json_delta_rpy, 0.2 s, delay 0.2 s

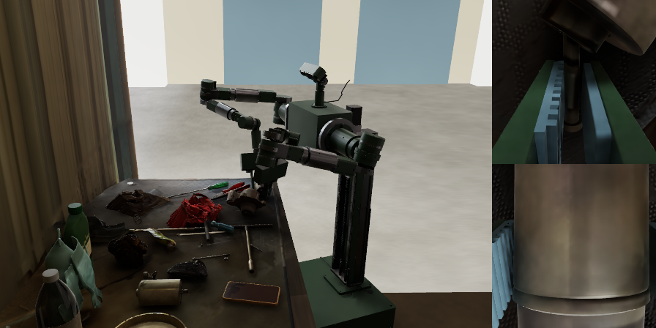R 253 -42 35, 8 41 -91, 98 -18 1, 52. L 251 33 29, 8 -18 -98, -93 -38 -1, 8. Camera 947 1676 818, -32 -88 -34, -94 34 0

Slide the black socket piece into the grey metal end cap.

{"right": {"grip": 0.35}, "left": {"position": {"x": -0.4, "y": -2.7, "z": 0.0}, "grip": 0.00}}
